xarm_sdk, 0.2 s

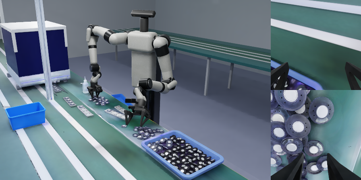R 136 -393 38, 0 0 -100, 92 -40 0, 37. L 590 282 185, 73 13 -67, -2 -98 -20, 89. Base. Camera 1628 960 825, -79 -51 -34, -54 84 0
right.set_servo_cartesian([136.0, -392.8, 37.7, 179.8, 0.0, 66.6])
right.set_gripper_position(349)
left.set_servo_cartesian([589.6, 282.0, 184.8, -163.1, -45.2, -13.1])
left.set_gripper_position(843)
base.move(0.0, 0.0, 0.0)

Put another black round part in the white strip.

right.set_servo_cartesian([133.4, -395.3, 30.0, 180.0, 0.2, 66.5])
right.set_gripper_position(264)
left.set_servo_cartesian([589.7, 282.1, 184.7, -163.1, -45.1, -13.1])
